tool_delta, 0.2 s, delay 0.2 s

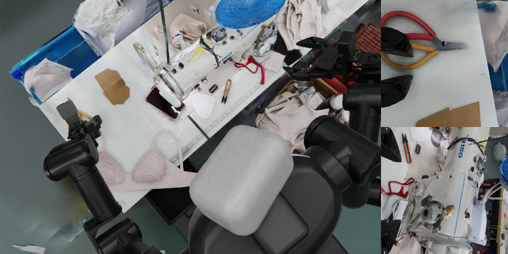R 325 883 397, -70 57 43, 51 -1 86, 92. L -387 1064 211, -23 85 47, 89 0 45, 30. Camera 1075, 0 99 17, 100 0 0

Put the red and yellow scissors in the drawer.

L502501501500501500499
